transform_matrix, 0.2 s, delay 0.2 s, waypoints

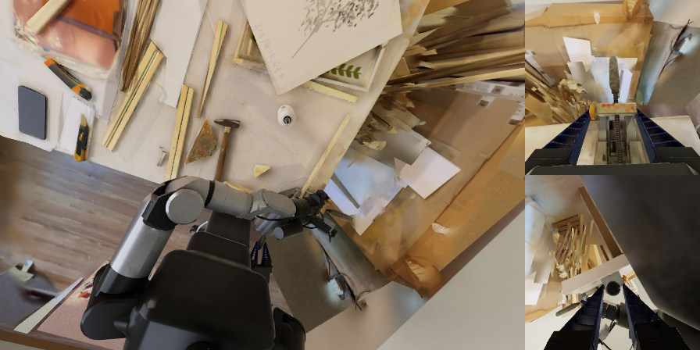R -10 -151 42, 75 24 -62, 3 92 40, 35. L 236 -297 34, -3 -77 -63, -100 4 0, 78. Camera 571 96 769, -38 -17 -91, 39 -92 1
right matrix: -0.664 0.027 0.747 -0.010 0.312 0.918 0.244 -0.151 -0.679 0.396 -0.618 0.042; gripper: 0.035
left matrix: -0.025 -0.999 -0.031 0.236 -0.633 0.040 -0.773 -0.297 0.774 0.000 -0.633 0.034; gripper: 0.078

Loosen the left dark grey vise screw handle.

right matrix: -0.583 0.051 0.811 -0.010 0.748 0.423 0.511 -0.152 -0.317 0.905 -0.285 0.041; gripper: 0.037
left matrix: -0.029 -0.999 -0.031 0.236 -0.633 0.043 -0.773 -0.297 0.774 -0.002 -0.634 0.035; gripper: 0.050
